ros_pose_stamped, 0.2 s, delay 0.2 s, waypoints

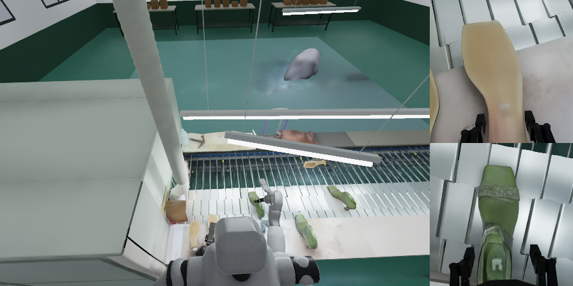R 481 -250 94, 36 9 -93, 23 -97 0, 71. L 257 109 50, 60 -12 -79, -19 -98 0, 51. Camera -95 79 1362, 68 0 -74, -2 -100 -2
right_pose: {position: {x: 0.4815, y: -0.2505, z: 0.0941}, orientation: {x: -0.975, y: -0.115, z: -0.190, w: 0.024}}
right_gripper: {position: 0.0707}
left_pose: {position: {x: 0.2573, y: 0.1094, z: 0.0496}, orientation: {x: 0.941, y: -0.093, z: 0.323, w: 0.031}}
left_gripper: {position: 0.0509}

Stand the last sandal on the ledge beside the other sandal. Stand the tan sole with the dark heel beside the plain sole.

right_pose: {position: {x: 0.4806, y: -0.2481, z: 0.0937}, orientation: {x: -0.974, y: -0.117, z: -0.191, w: 0.024}}
right_gripper: {position: 0.0724}
left_pose: {position: {x: 0.2313, y: 0.1100, z: 0.0236}, orientation: {x: 0.942, y: -0.110, z: 0.314, w: 0.035}}
left_gripper: {position: 0.0104}
